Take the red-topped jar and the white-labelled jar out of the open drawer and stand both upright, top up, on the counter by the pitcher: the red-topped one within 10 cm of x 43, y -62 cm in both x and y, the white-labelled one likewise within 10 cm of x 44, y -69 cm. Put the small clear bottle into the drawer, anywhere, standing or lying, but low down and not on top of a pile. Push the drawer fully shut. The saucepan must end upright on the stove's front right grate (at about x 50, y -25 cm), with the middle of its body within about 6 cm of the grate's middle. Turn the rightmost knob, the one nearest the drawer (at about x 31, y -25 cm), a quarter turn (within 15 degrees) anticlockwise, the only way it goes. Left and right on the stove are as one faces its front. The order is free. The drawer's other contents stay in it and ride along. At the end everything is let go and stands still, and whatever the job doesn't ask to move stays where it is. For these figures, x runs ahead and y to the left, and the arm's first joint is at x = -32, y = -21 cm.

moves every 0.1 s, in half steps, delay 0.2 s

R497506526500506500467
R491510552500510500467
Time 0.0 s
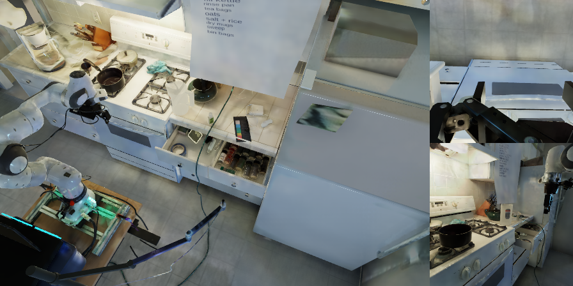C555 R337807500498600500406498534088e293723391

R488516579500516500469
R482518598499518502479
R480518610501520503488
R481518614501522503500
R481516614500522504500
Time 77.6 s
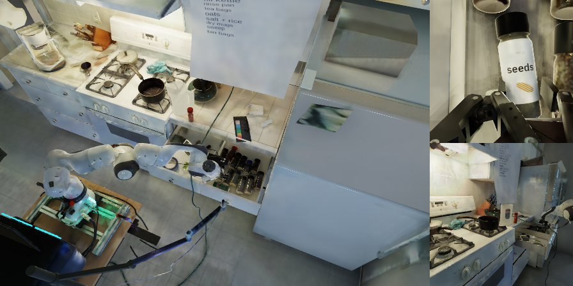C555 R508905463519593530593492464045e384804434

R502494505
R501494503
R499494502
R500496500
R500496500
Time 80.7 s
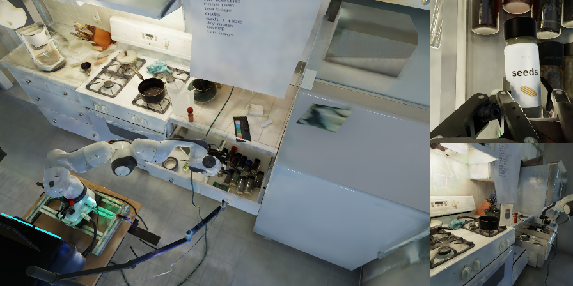C555 R511890465522592533592491463036e383793434

R471372526527498491490
R471366527530500488490
R468366529535500487490
R468368529535500487490
R464386533535500487490
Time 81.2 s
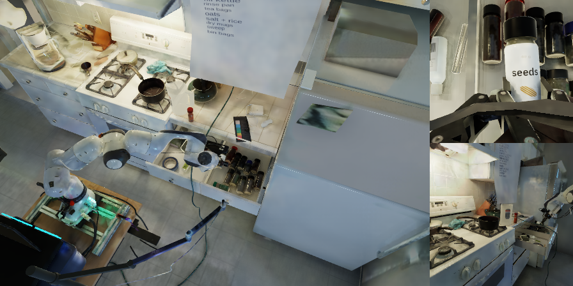C555 R509868471526585546592492462036e379774434

R462404539533502485490
R459430547533502485490
R455448552532502484490
R454464555531502486490
R454474555531504486490
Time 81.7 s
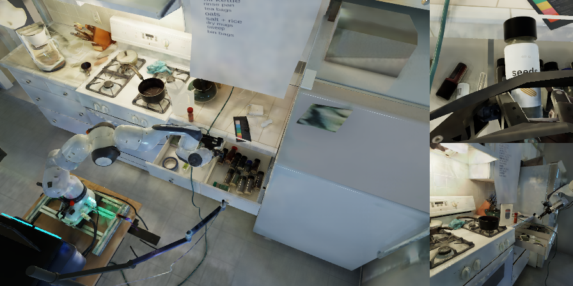C555 R502847483534567566591493460036e372758430

R456478554531504486490
R459480553529504485490
R463482552529504485490
R465480553529504485490
R468480552532506484490
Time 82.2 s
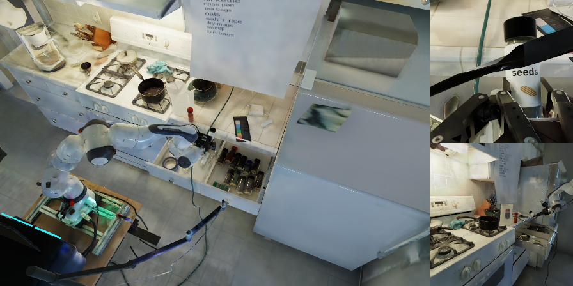C555 R493843497538550577591494459036e369752428

R470480553532506484490
R475480557536504484490
R478480558538502484490
R488486560540504483490
R498494563543504482490
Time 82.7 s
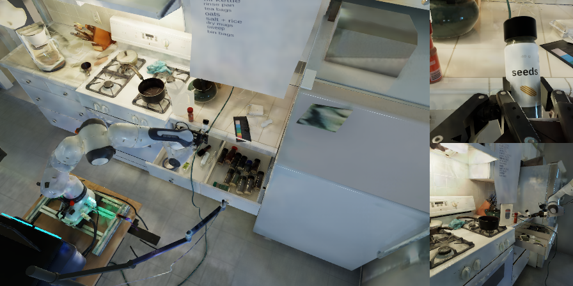C555 R483841512543531585590495456036e368751427

R512506566546504479490
R520514567548506480490
R531516542538506484490
R542518535535508485490
R550512532533508487490
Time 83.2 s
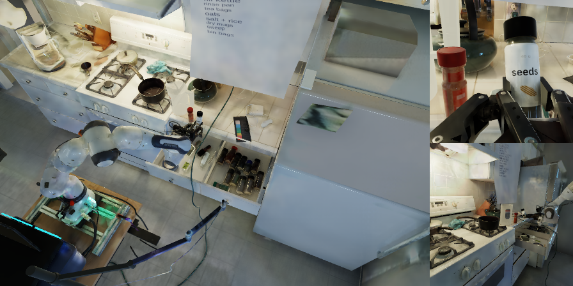C555 R475840527544504590590496456036e372756427

R552508532533508487490
R549510523526506488490
R549514518523506489490
R546514515521506491490
R544514514520506492490
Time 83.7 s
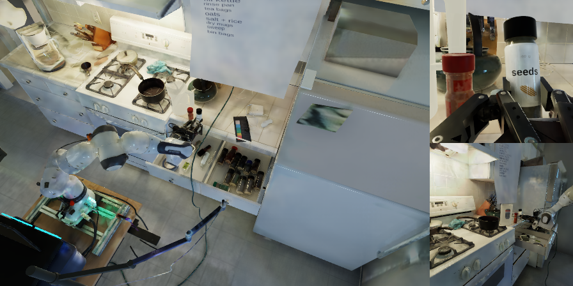C555 R476841535545487588589498454036e377766429

R541514515517504494490
R539516515517504494490
R538516512515504493490
R538516512515506493490
R536516507513506494490
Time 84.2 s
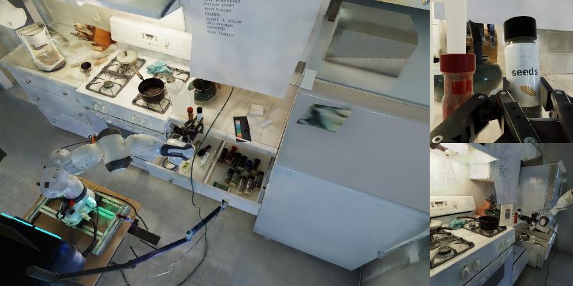C555 R477842539545477587589499454036e380773430

R536514501510504495490
R536512496508504496490
R535510492507504498490
R533510491505504498490
R531510490505504498490
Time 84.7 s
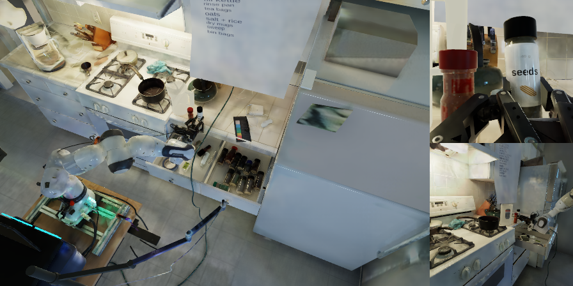C555 R477842542545473585588499453036e381778431

R529510492505504498490
R524504494
R517498496
R509494499
R504492501
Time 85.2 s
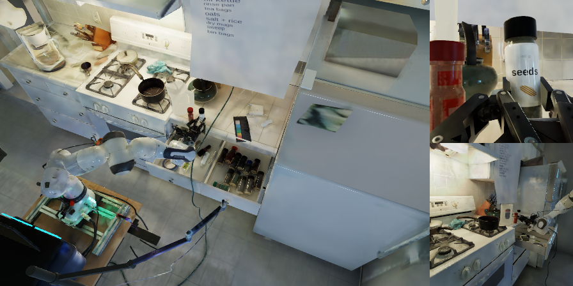C555 R481844540547470583587500451036e382782432

R499494504
R495498502
R496502500
R497502497
R497502497
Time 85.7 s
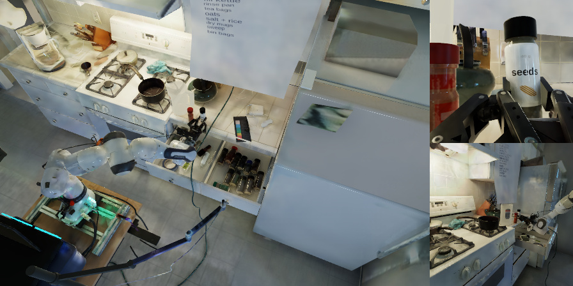C555 R482843541546469583587499451036e382783432

R497500497
R496498499
R496498499
R496498499
R496510499500498504490
R496518499502496507490
R496526499504496508490
R496522499502496507490
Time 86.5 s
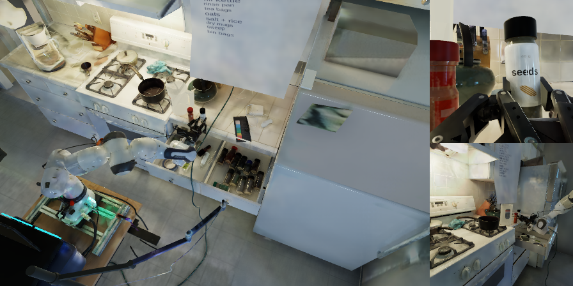C555 R482844541546470583587500451036e382783432

R497522501502498505490
R497524501
R499524502
R499528502
R501528503
